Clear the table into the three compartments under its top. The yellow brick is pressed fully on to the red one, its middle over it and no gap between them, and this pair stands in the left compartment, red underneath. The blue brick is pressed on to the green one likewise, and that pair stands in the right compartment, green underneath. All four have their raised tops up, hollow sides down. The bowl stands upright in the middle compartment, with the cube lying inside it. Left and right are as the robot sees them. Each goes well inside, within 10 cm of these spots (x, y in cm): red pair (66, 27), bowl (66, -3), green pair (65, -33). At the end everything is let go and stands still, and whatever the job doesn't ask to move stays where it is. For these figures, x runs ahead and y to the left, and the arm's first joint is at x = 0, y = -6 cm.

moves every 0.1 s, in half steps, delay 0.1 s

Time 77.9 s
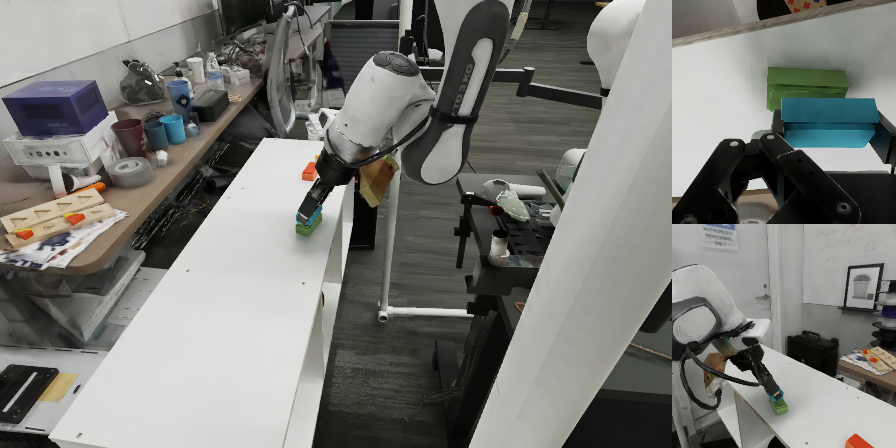C537 R485611410457589517462500407064e570468382

R491494530505512516490
R492492527504510514490
R490490525505508511490
R489486524505506511490
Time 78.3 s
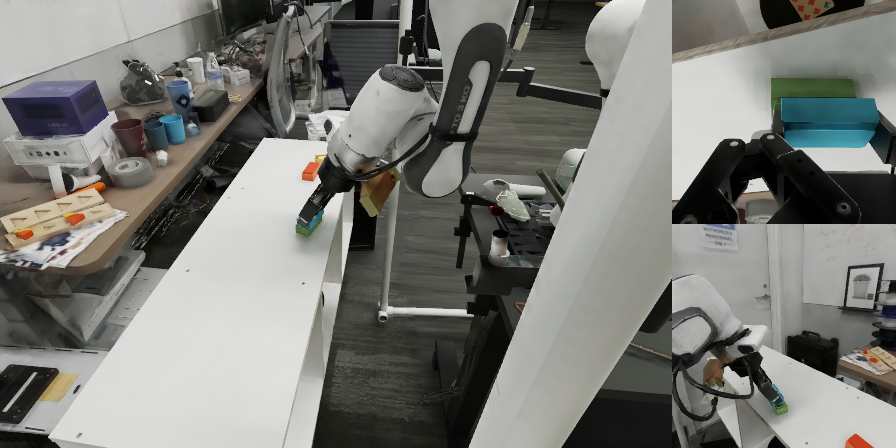C537 R485614411455587520459500409064e568471378

R488482522505504511490
R488482522504504509490
R488482522504504509490
R488482522504504509490
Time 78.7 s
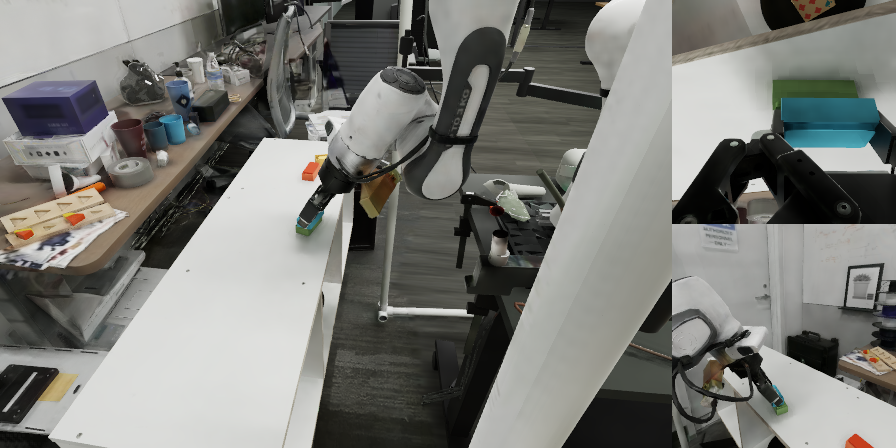C537 R485614411455587521458500409064e567472377

R490484518506502508490
R495490511503500505490
R499494503
hold
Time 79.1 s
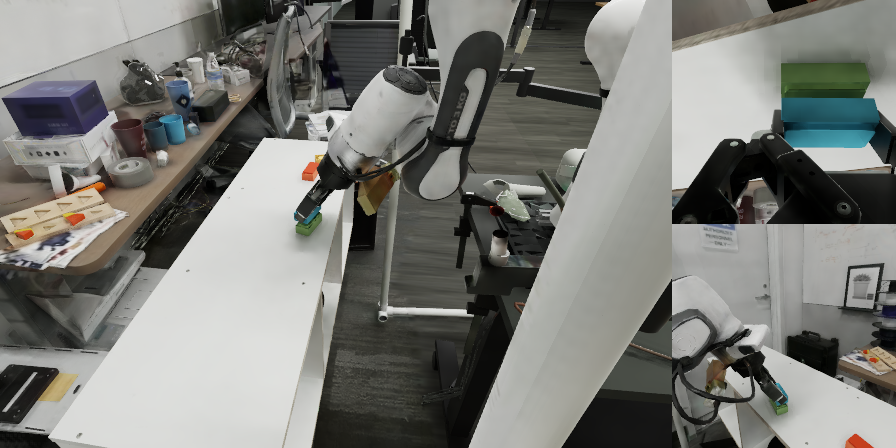C537 R483612414452585523457500410064e567473376

hold
hold
hold
hold
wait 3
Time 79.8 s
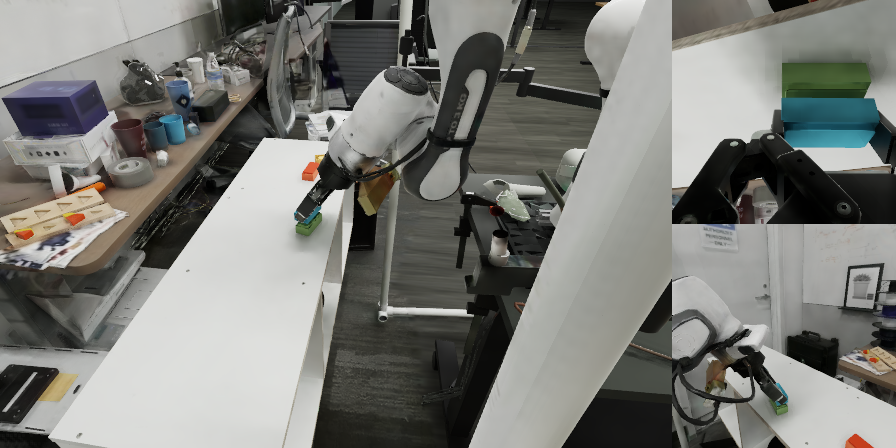C537 R484612414452585523457500410064e567473376

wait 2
R499504498
R501510497
R501512497
R501512497
R499512498
R498510497
R498510497
R498510497
R497510499
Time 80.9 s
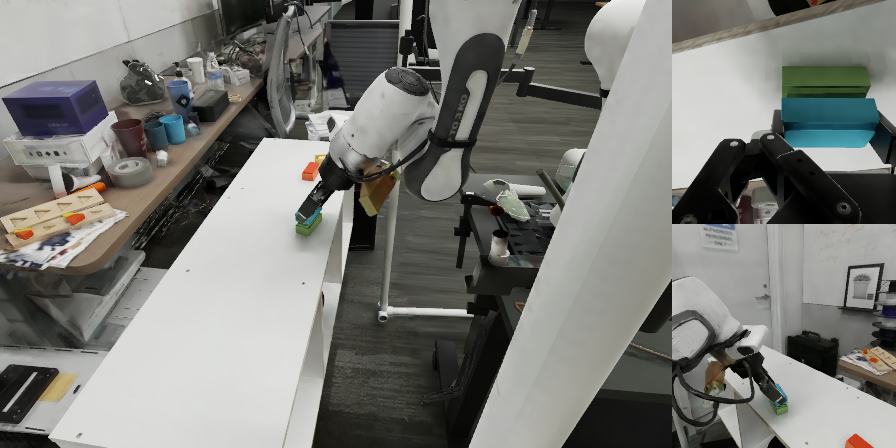C537 R484613414452585523457500410064e567473376

R497508502
R495504503
R492500503
R491498501
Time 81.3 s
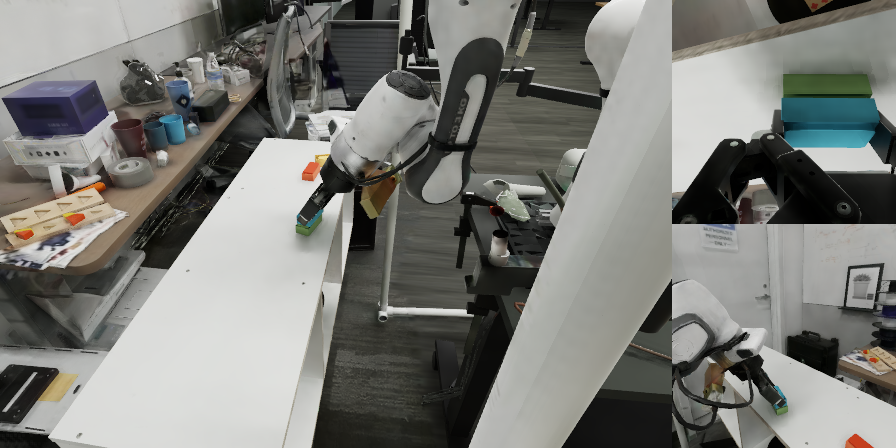C537 R485614414452585523457500410064e566474376

R493498500
hold
hold
hold
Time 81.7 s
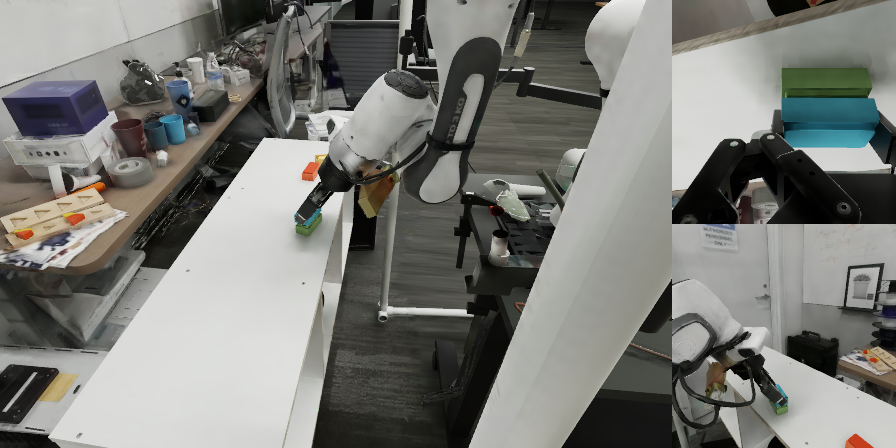C537 R484614414451584523457500410064e566474376

R502504499
R502504499
hold
hold
hold
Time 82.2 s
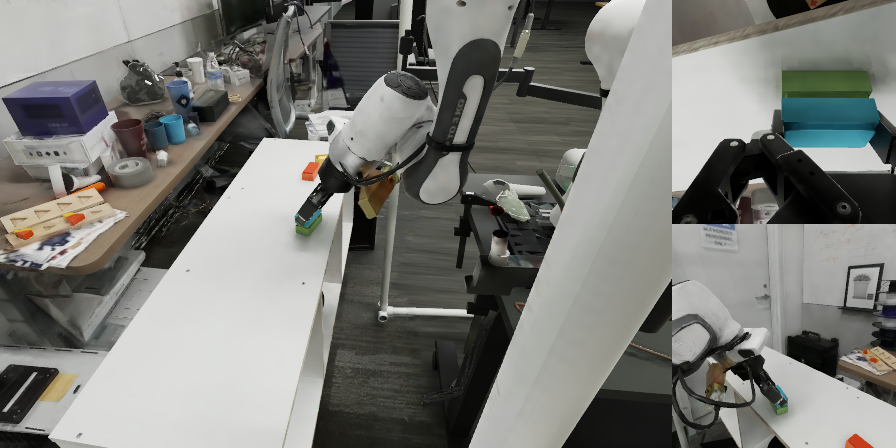C537 R484614414452585523457500410064e566474376

hold
R500502500
hold
R500504500
R500506500
R500508500
R500512500
R500516500
R502520499
R502522499
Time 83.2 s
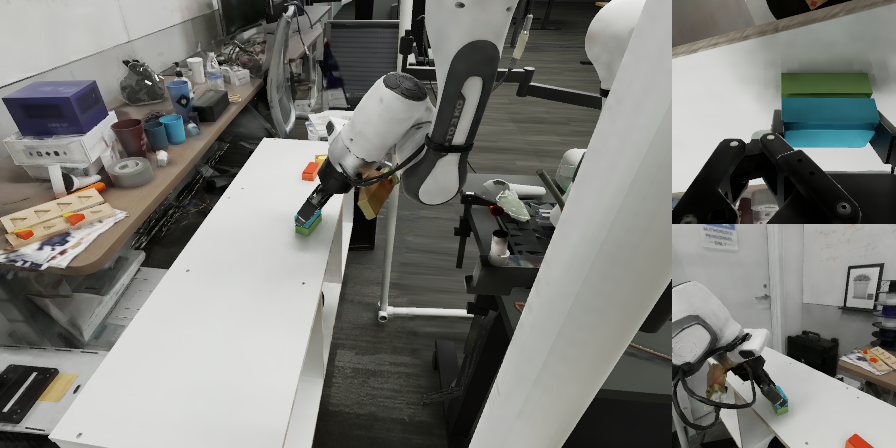C537 R483615414452585523457500410064e565474376

R502526499
R502526499
R502526499
R503524498
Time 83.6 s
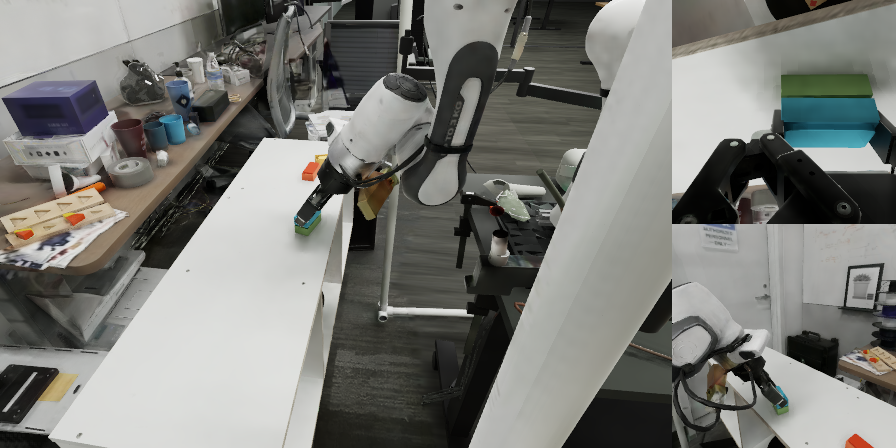C537 R483615414452585522457500410064e565475376

R504520499
R504520499
R504520499
R504520499
R504520499
R504520499
R504520499
R504520499
R504520499
R504520499
R504506499
R503494501
R502480499
R502466499
R502462499
R503458501
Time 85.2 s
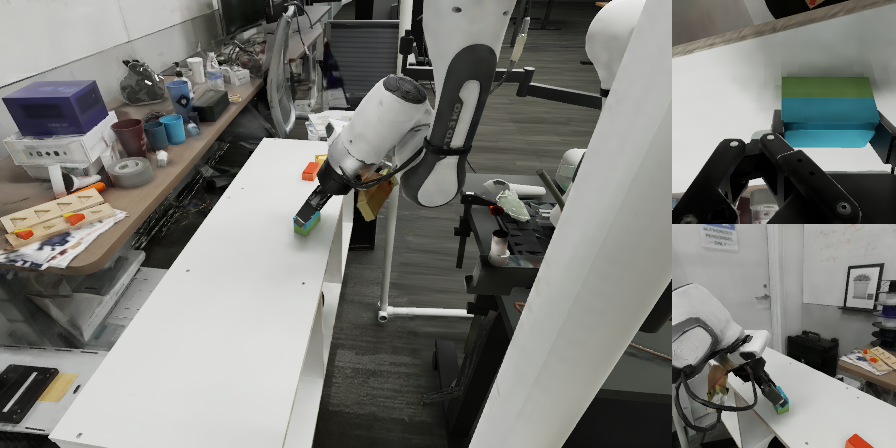C537 R483615414451584522458499409064e565475376

R506462501
R507468500
R510472501
R512476500
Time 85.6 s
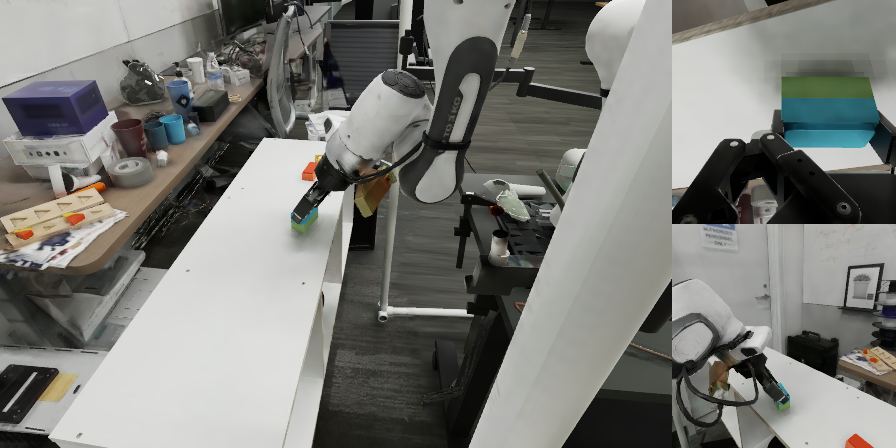C537 R482613414450584522457498410064e566474377

R512476500
R512476500
R512478500
R513484498
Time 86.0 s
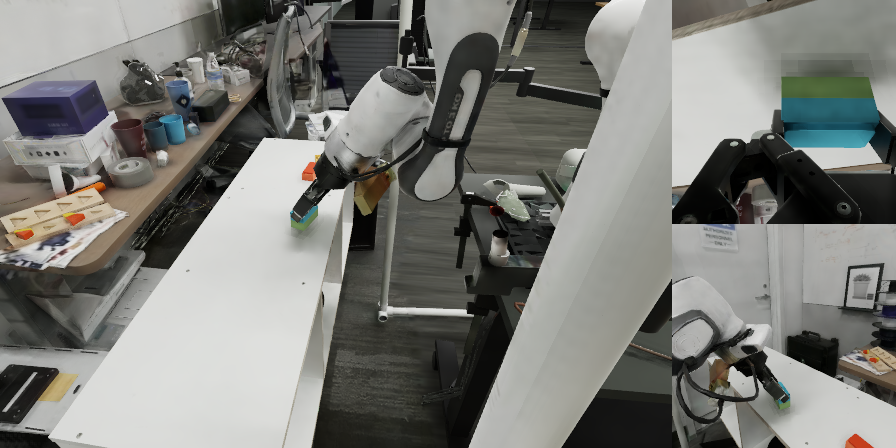C537 R482612414451584523457499410064e567473376

R513490498
R510496501
R504500502
hold
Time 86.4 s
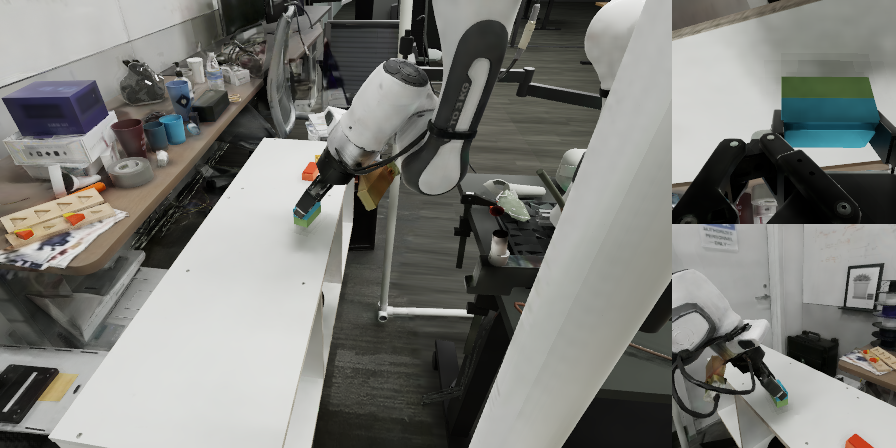C537 R483610413452585522457500410064e569470377

R497504502
R496504501
R496504501
R496504501
R496504501
R496504501
R496504501
R496504501
R521500517499500498490
R545494532497502492490
R550492536497502492490
R566488545496502491490
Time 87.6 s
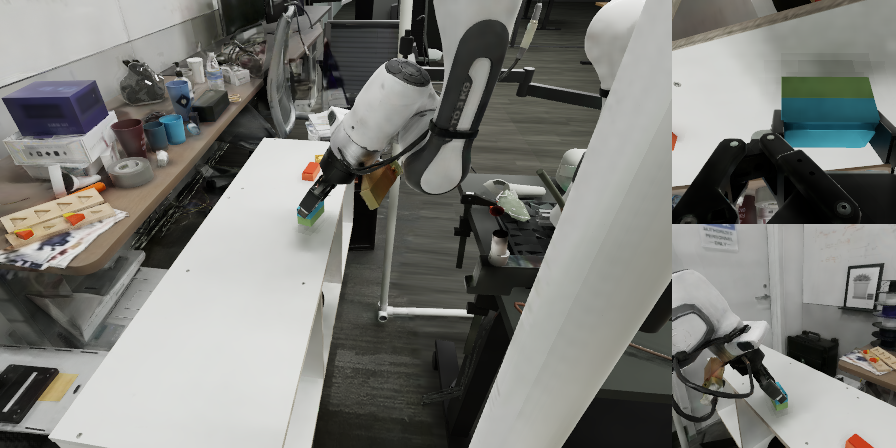C537 R486610416454585523456501410064e569470378

R576484546493500490490
R581482547493500490490
R587480548492498488490
R590478549491498489490
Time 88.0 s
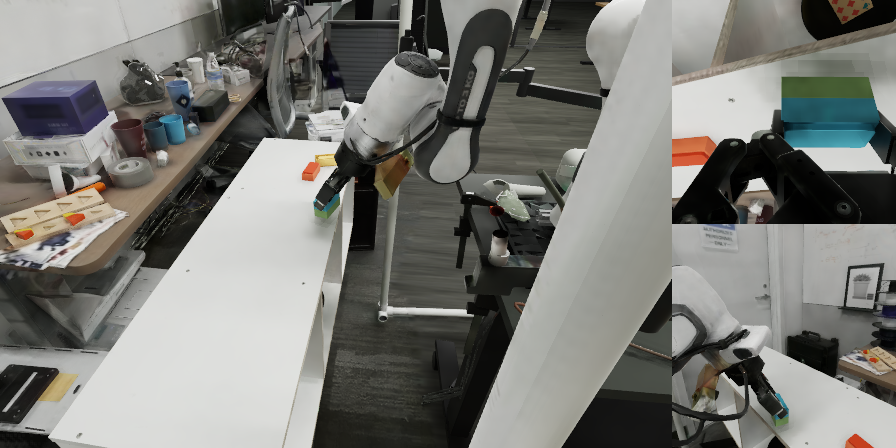C537 R495611424458587525454503411064e570467383

R588480543492498491490
R589484547492500491490
R587490548492500491490
R575492537492500491490
